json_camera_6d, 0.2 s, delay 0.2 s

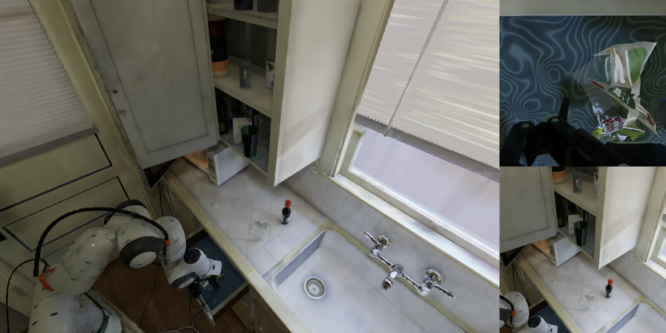R -198 591 1207, 12 65 75, -64 -52 56, 86. Camera 1074, 0 -75 -66
{"arm": {"position": [-0.198, 0.591, 1.207], "rotation": [-0.758, 0.544, -0.360, -0.642, -0.525, 0.559], "gripper": 0.086}}

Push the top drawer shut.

{"arm": {"position": [-0.200, 0.570, 1.187], "rotation": [-0.758, 0.544, -0.359, -0.642, -0.525, 0.559], "gripper": 0.088}}
